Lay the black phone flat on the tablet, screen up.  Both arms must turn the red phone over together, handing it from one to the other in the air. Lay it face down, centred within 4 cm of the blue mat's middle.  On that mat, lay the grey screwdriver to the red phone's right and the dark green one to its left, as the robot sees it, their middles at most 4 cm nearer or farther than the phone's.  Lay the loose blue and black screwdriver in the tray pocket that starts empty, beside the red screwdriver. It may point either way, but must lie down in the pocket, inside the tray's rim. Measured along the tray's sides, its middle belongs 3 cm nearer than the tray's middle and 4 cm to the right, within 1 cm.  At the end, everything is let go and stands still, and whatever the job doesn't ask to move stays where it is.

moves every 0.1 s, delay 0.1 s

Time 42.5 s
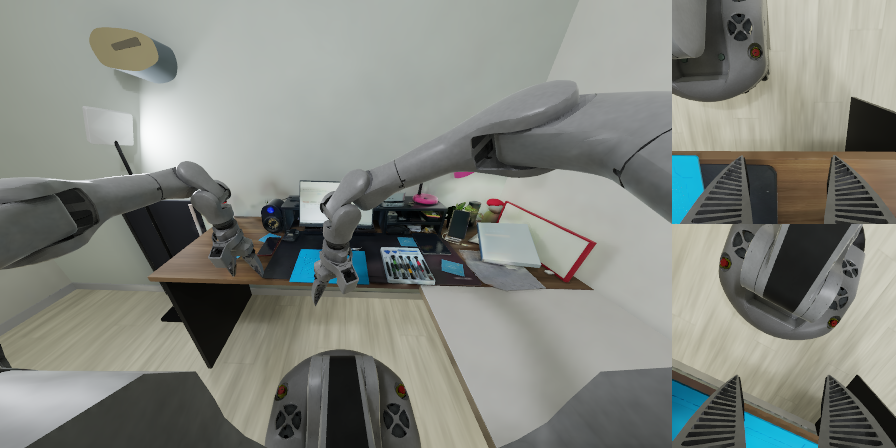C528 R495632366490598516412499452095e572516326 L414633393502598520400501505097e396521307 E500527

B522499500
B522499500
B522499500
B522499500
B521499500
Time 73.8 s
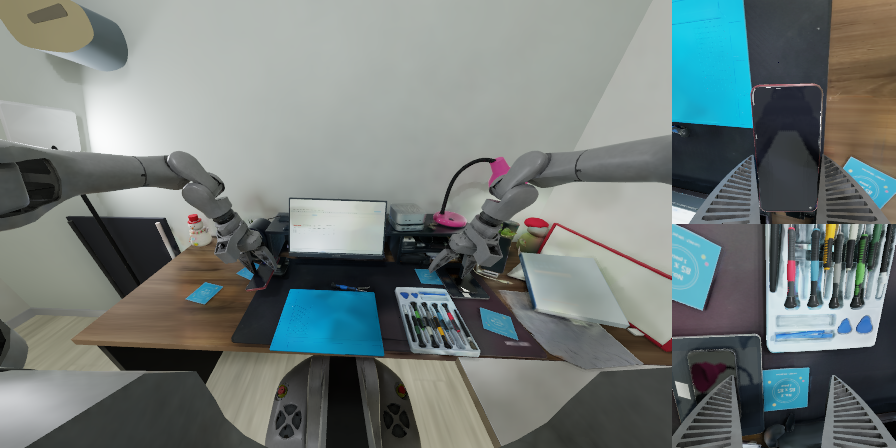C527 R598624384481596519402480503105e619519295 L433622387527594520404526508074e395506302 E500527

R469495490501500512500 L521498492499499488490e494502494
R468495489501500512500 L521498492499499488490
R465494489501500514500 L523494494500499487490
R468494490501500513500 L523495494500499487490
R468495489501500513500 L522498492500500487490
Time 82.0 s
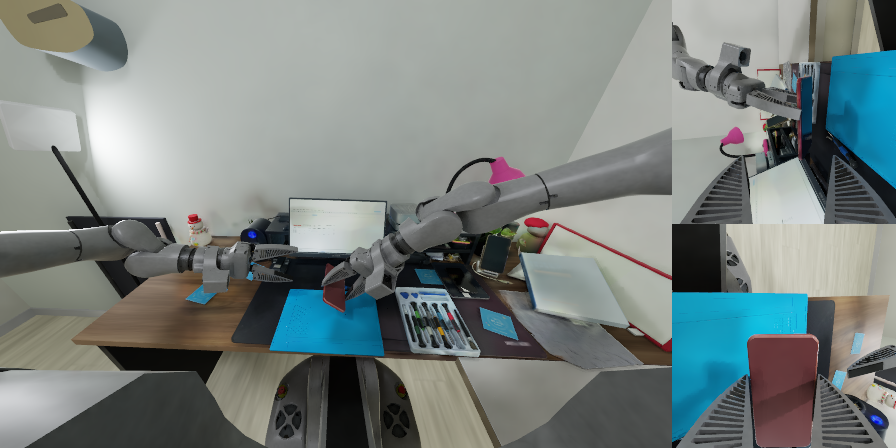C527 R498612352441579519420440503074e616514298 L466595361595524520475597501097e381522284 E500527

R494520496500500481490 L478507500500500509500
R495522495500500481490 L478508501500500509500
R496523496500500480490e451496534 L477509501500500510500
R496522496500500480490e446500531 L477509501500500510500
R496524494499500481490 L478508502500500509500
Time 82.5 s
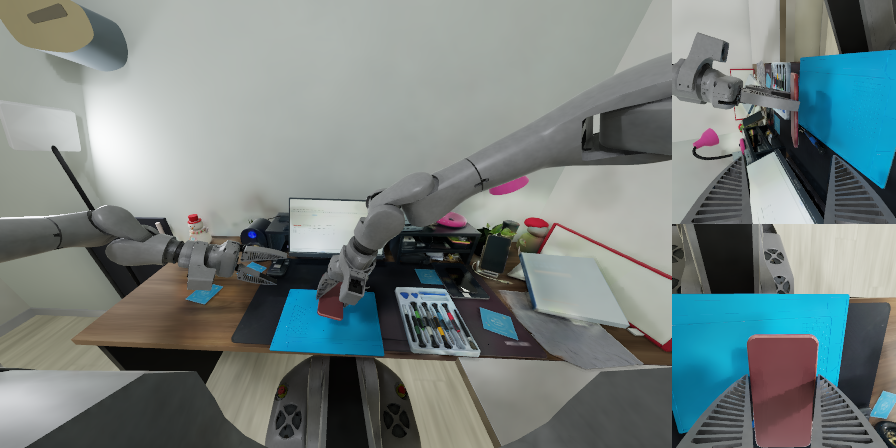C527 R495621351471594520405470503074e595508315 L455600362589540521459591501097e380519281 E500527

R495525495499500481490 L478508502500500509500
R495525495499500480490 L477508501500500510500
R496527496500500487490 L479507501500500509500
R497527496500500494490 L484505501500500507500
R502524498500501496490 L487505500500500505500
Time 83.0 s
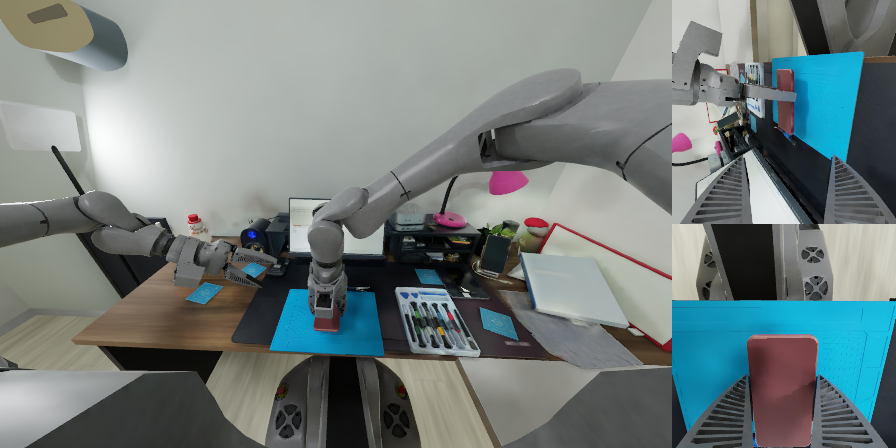C527 R493632349497598519400496503074e570511324 L445604362582553520445584502097e379516280 E500527

R503518500 L490504500500500504500
R504512501 L490504500500500504500
R504508501 L489503500500500504500
R503506502 L490503500500500504500
R503506502 L491503500500500504500
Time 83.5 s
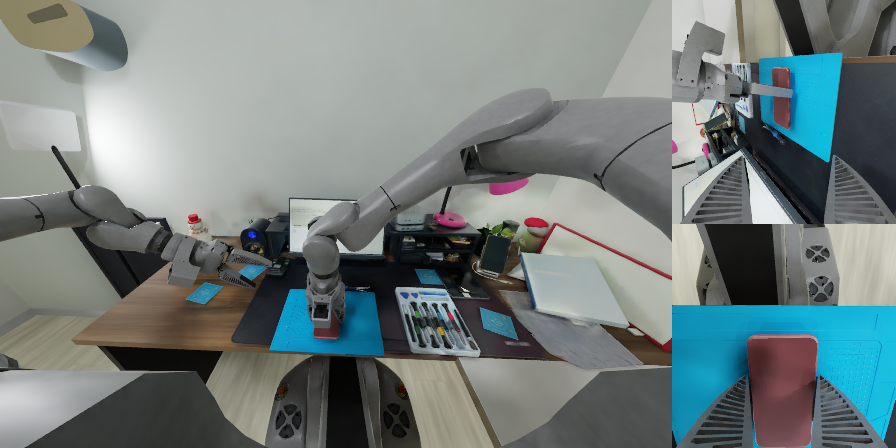C527 R492638348499598519400499503074e566515325 L441606363578559520440580502097e379515279 E500527

R504505502 L492503500500500503500
R504504501 L494502499
R504505502 L496501499
R504507502 L498500499e501493500
R504506502 Le501492501
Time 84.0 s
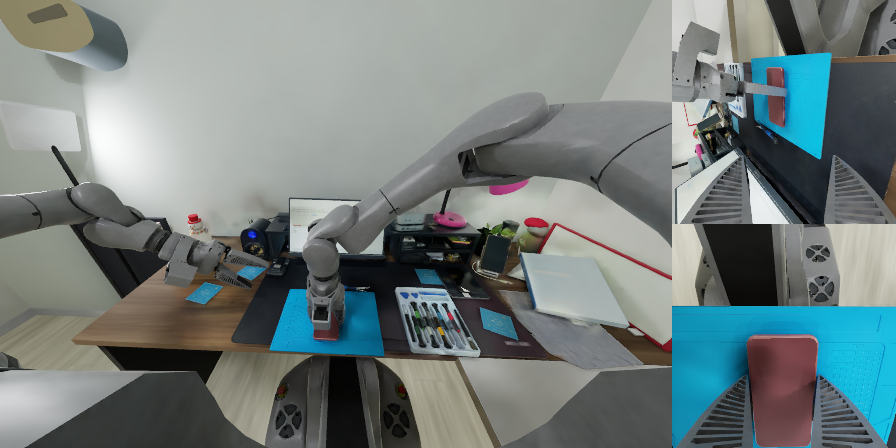C527 R492640348499598519400499503074e566516325 L438608362576562520437578501097e379515279 E500527

R504504502 L500490509
R504502502500501499525 L500494506
R504502502500501499525
R503501500500500499523 L500503498
R502501500500500500505
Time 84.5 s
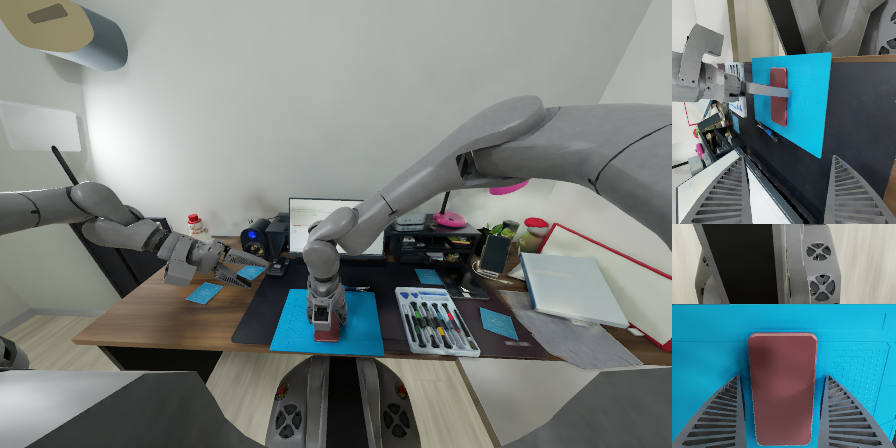C527 R493641349500598519400499504095e565517325 L438607363576561521437578502097e379513280 E500527

hold
hold
hold
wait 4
R500491500
R500481500
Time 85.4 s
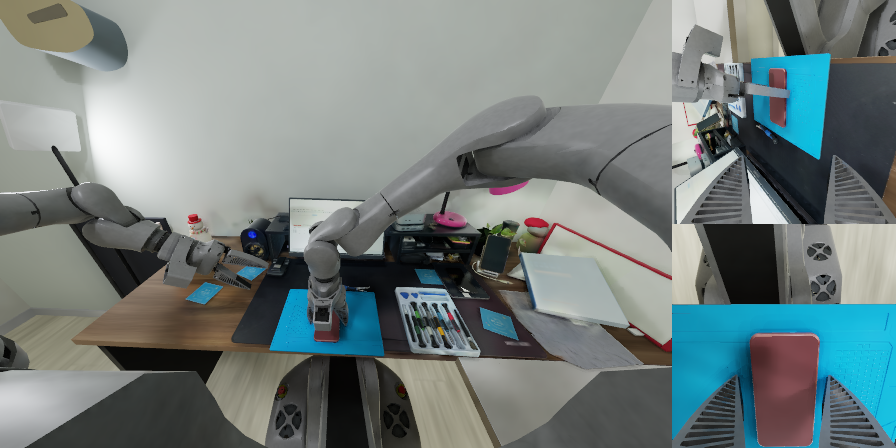C527 R493641349500598519400499504097e566516325 L438607363576561521437578502097e379513280 E500527

R504470518
R508465535500501500500
R507474533499510500460
R503486521498517501460
R501495514498519502460
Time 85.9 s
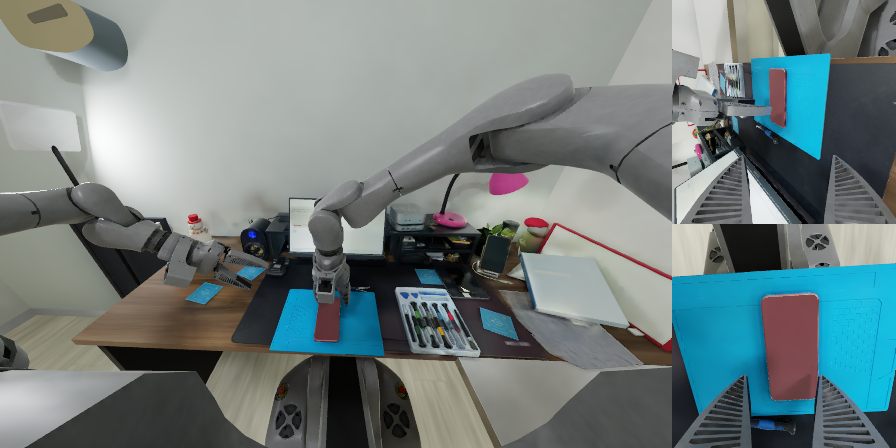C527 R497630359502598518401499513066e569512325 L438607363576561520437578502097e379513280 E500527

R501498511498520502481
R501499510498520501490
R501499510497520501500e489502501
R500499510497519502500e489501501
R501498513499519501500
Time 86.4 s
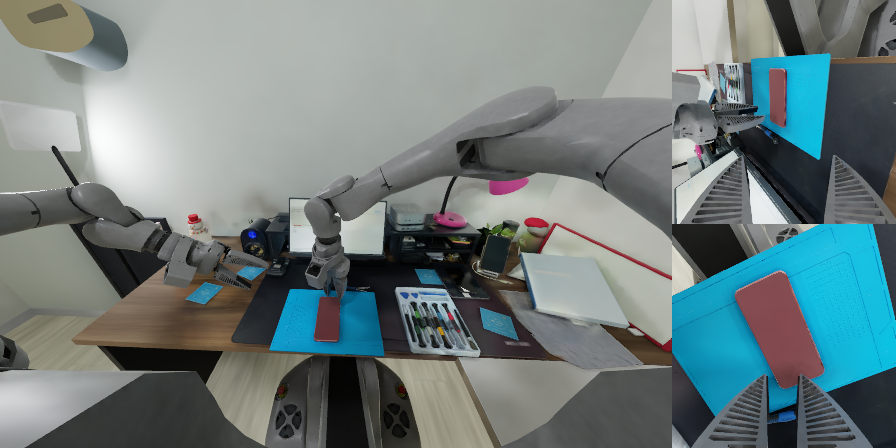C527 R498629364505599512411498546034e565515325 L438607363576561520437578502097e379513280 E500527

R502498512499520501500
R500499509498520502500
R500500509497520502500
R500500509497520502500
R500500509498520502500e489502500
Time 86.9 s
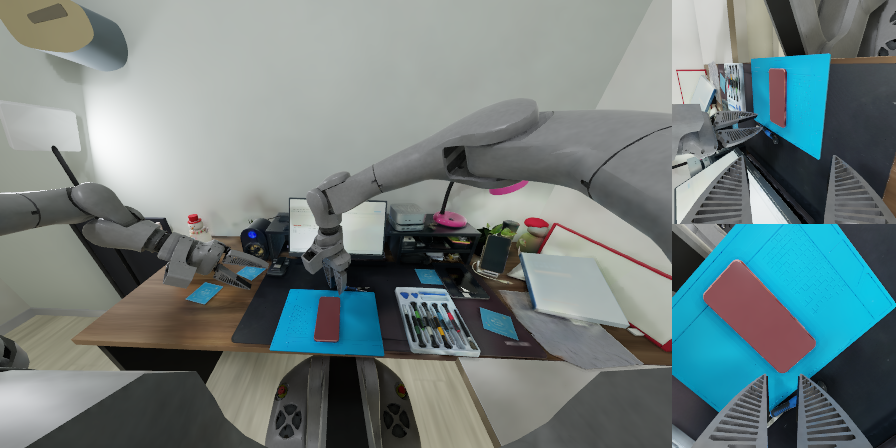C527 R499628371506600507435498576034e561519326 L438607363576561520437578502097e379513280 E500527

R500500509499520502500e490501500
R501498513500519502500
R500499511499520503500
R500501509499520503500
R500501509499520503500
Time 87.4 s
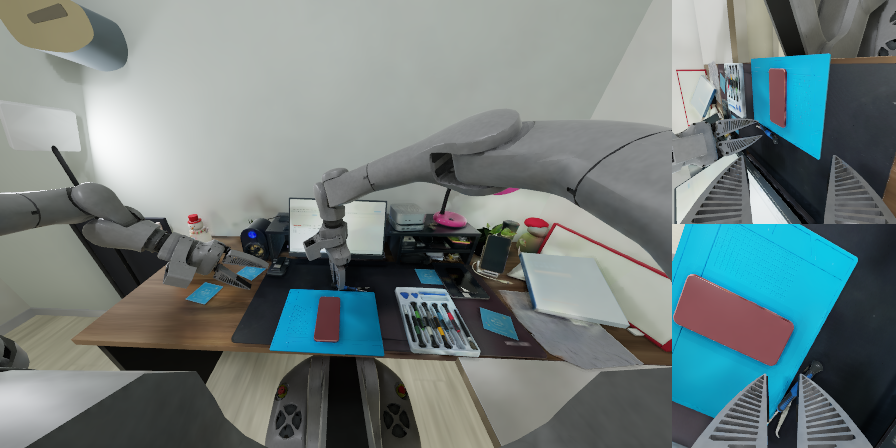C527 R500628376505600504462498593034e557522326 L438607363576561520437578502097e379513280 E500527

R499501509499520503500
R499501509499520503500
R499502508499519503500
R499502508499519503500
R498501504499512502500
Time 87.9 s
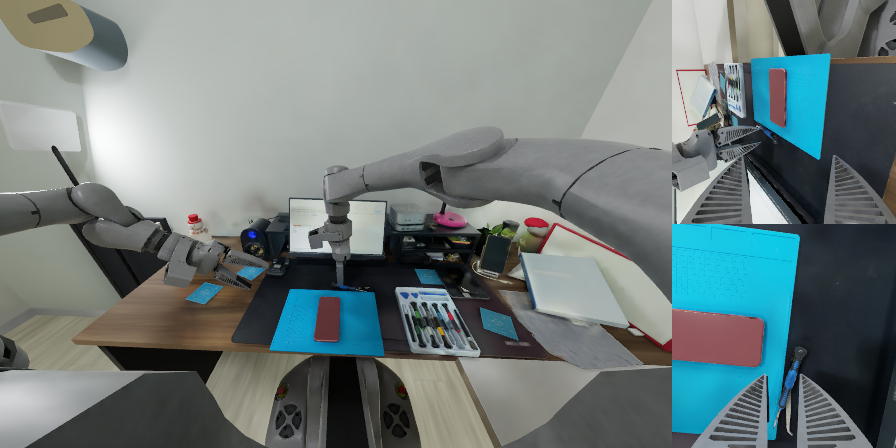C527 R501629382501600503500497600034e553527325 L438607363576561520437578502097e379513280 E500527

R498501503499510502500
R497500503499511503500e491502499
R498501505499512503500e490502498
R499499505500508501500
R498501502500503500500
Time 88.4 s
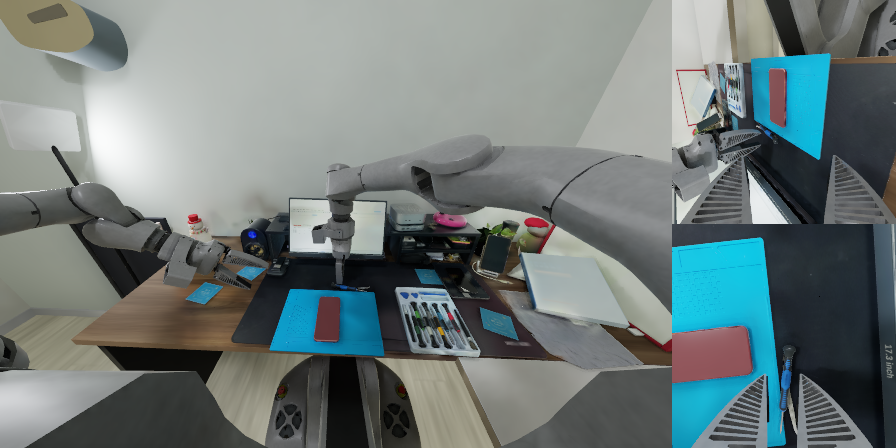C527 R501629385499600502516498599034e550529325 L438607363576561520437578502097e379513280 E500527

R498506498
R498508497
R497505498
R497502499
R498501500
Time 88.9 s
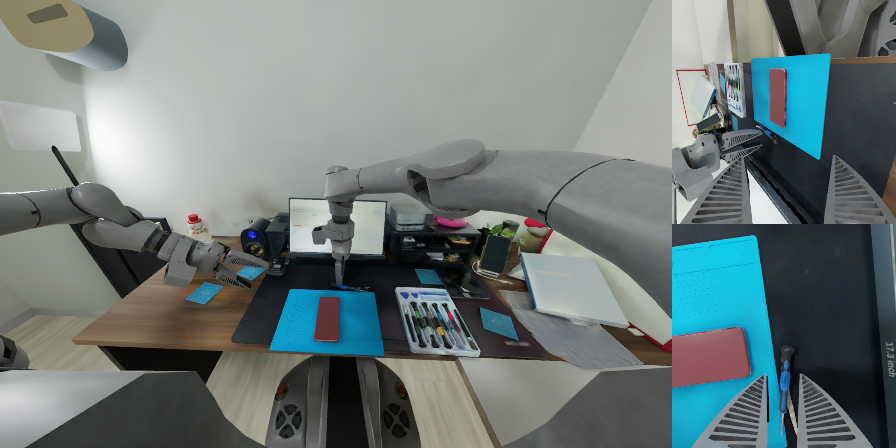C527 R501631385499600502518498598034e548531324 L438607363576561520437578502097e379513280 E500527

R498501500
R498500500
R498500499
hold
hold
hold
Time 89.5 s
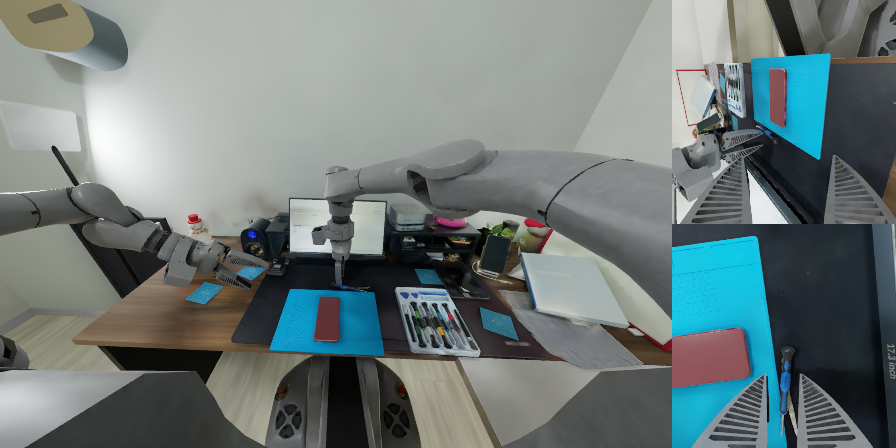C527 R501631384499600502517499598034e548531324 L438607363576561520437578502097e379513280 E500527

hold
R499514502500504501500
R499527504500509501500
R498526500499506501500
R498517496
R498510498
R499507500
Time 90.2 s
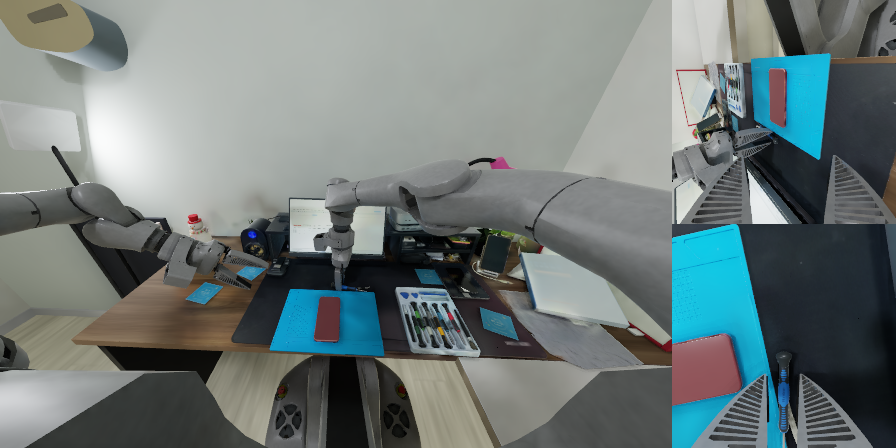C527 R501640385498600501524499597034e545538323 L438607363576561520437578502097e379513280 E500527

R500504500
R500503500
R500502501500500500466
R500501501500500500466
R501500500500500500486
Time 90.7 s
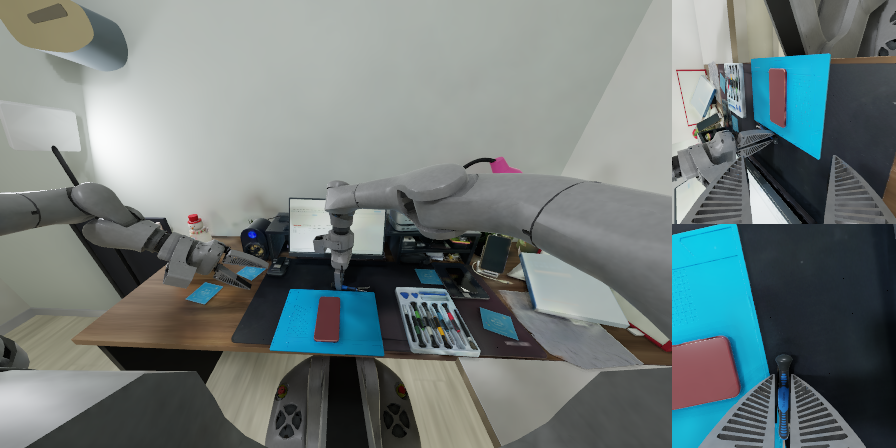C527 R500641386498600501524499597010e544539322 L438607363576561520437578502097e379513280 E500527

R501500500500500500491
R501500500500500500491
R501500500500501500491
R500494500
R500489500
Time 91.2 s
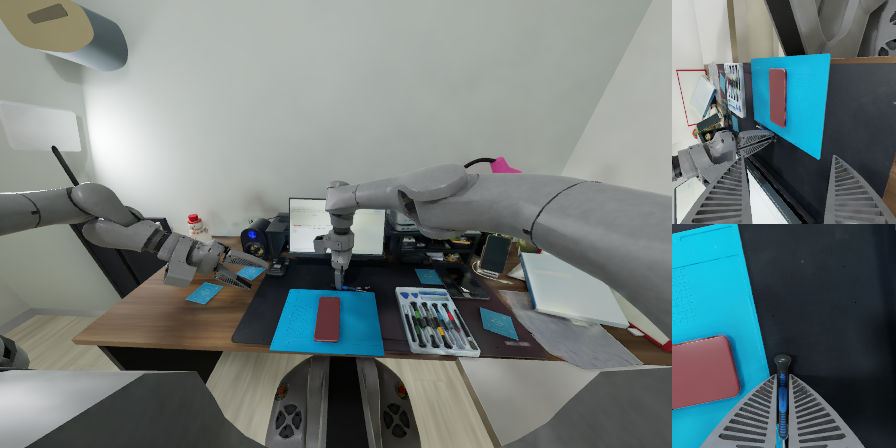C527 R501641385498600501524499597010e545538322 L438607363576561520437578502097e379513280 E500527

R500471500
R500455500
R501466503
R500486503
R499497500
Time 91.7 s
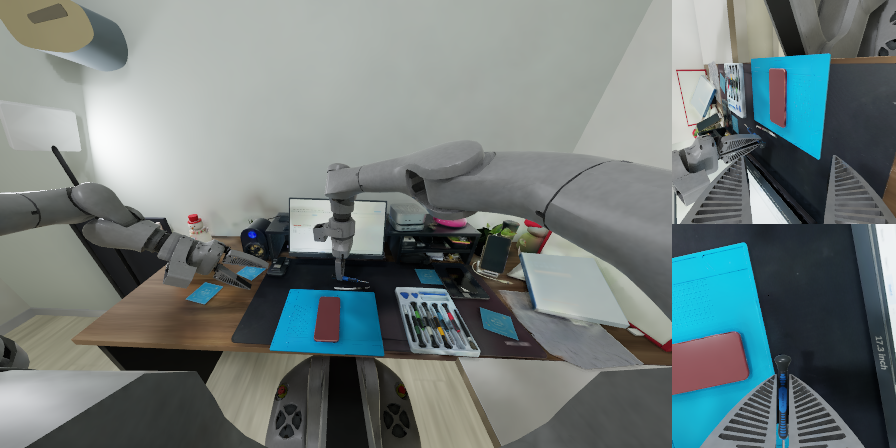C527 R501630386498600501524499597010e547531324 L438607363576561520437578502097e379513280 E500527

R499498499
R499498499
R499498500
R499498500
hold
hold
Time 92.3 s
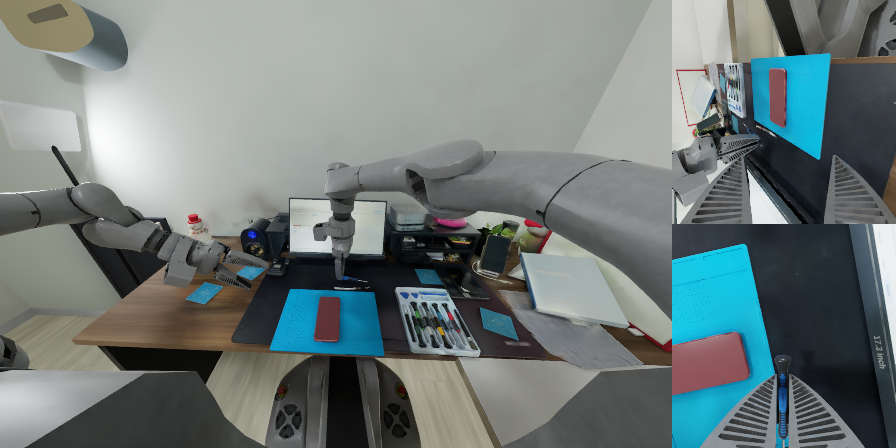C527 R501629385498600501525499597010e548530324 L438607363576561520437578502097e379513280 E500527

hold
hold
R513500493500492500491
R526500485500484500491
R521498491500489500491
R524498492501489500491
